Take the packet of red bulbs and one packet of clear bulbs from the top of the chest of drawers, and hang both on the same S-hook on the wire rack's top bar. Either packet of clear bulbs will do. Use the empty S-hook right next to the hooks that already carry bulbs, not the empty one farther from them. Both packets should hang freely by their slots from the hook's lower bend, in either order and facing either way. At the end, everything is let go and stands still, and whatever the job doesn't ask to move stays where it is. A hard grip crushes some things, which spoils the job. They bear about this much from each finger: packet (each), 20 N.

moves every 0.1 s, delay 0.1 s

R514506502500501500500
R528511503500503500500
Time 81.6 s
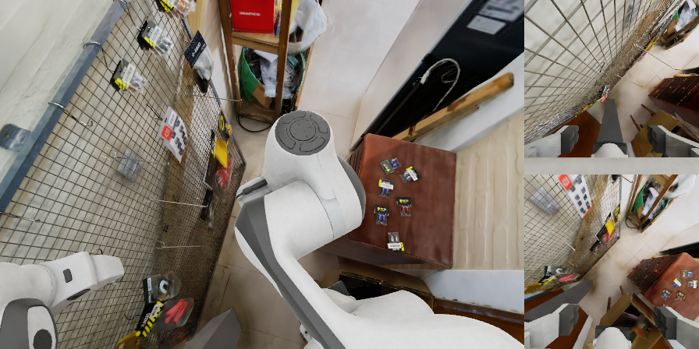C572 R511651285497600503589501546078e565568180 L411657231503600496588499548078e462567131

R529512503
R537516503500503499500
R541519503501503499500
R546521504501503499500
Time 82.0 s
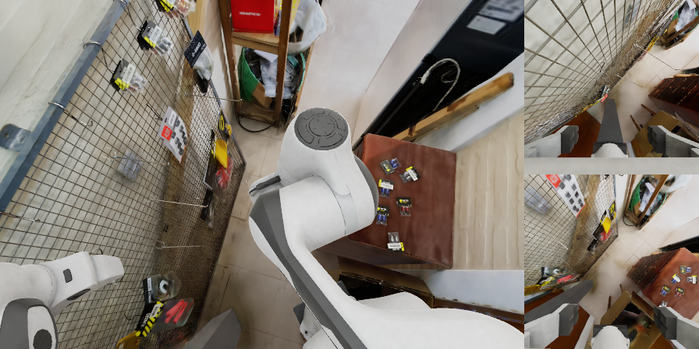C572 R519653287497600501591502542078e564568180 L411657231503600496588499548078e462567131

R539518502
R540519502502502500500
R541519502502502500500
R545521502502502499500
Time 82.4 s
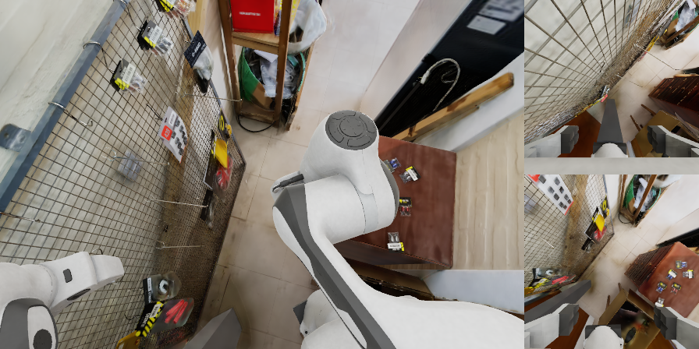C572 R529657288498600501592502539078e564569179 L411657231503600496588499548078e462567131

R537518501
R538519501501502499500
R539520502501502499500
R544522504500503499500
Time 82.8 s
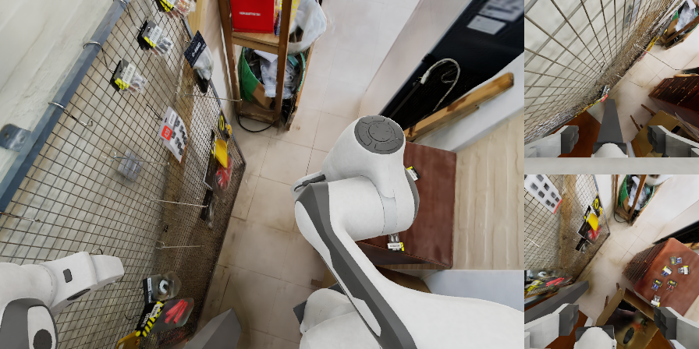C572 R540662289498600502594501535078e562569178 L411657231503600496588499548078e462567131

R537521503
R538522504499502499500
R540523505500502499500
R544525505500502499500
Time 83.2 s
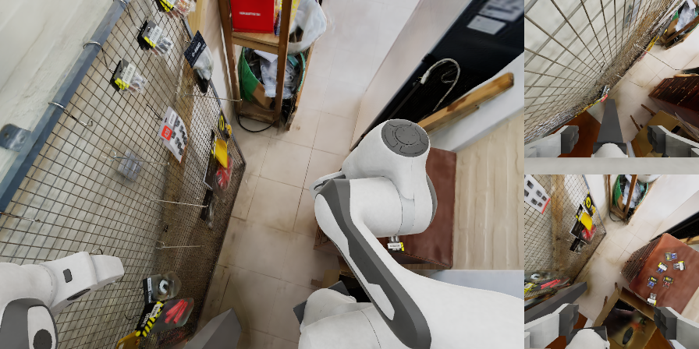C572 R553666291498600502595501530078e561568180 L411657231503600496588499548078e462567131

R538522504
R538523503499502499500
R540523504499502499500
R544524506499503498500
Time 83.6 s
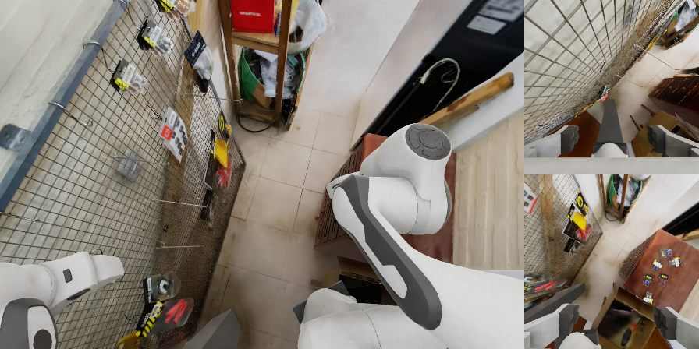C572 R564671292498600503596502527078e560566185 L411657231503600496588499548078e462567131

R538521506498502498500
R540522507498502498500
R542523508498502498500
R547526508498502498500
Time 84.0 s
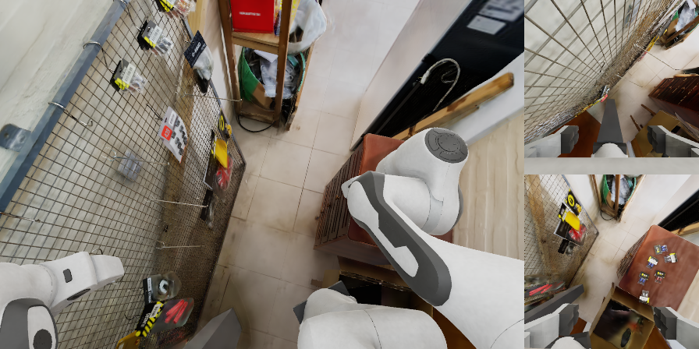C572 R574676293497600503597502522078e559564192 L411657231503600496588499548078e462567131

R540523507498501498500
R541525507498501498500
R541526507498502498500
R544529507498503498500
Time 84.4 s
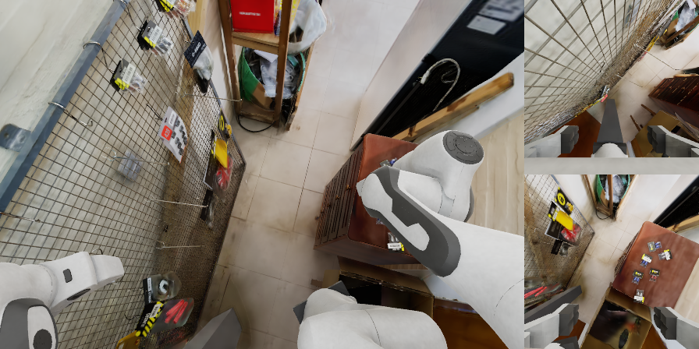C572 R585682294498600502598502519078e560562201 L411657231503600496588499548078e462567131

R537525507498502498500
R537528507498502499500
R538530508498503499500
R541533508498503499500
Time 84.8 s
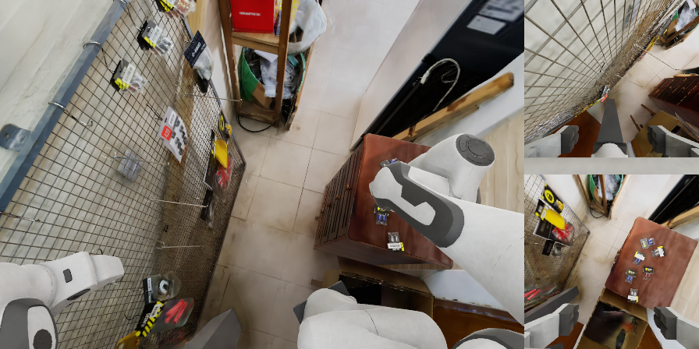C572 R595687295499600502599501516078e561562211 L411657231503600496588499548078e462567131

R535529508498502499500
R534532509498502498500
R534534510498502498500
R537538509498502498500
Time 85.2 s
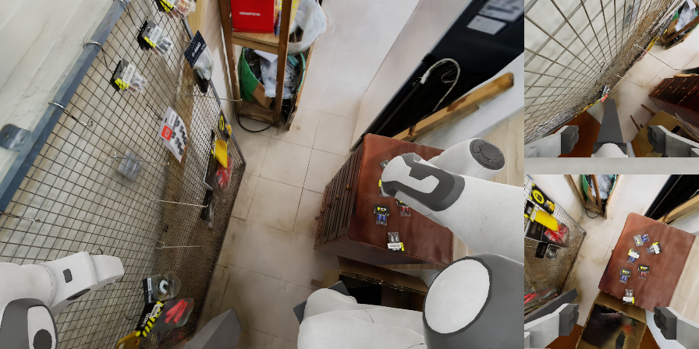C572 R606694297498600502599502511078e561563226 L411657231503600496588499548078e462567131

R532533507497501498500
R534536506497501498500
R534539507498502498500
R536543507498502498500
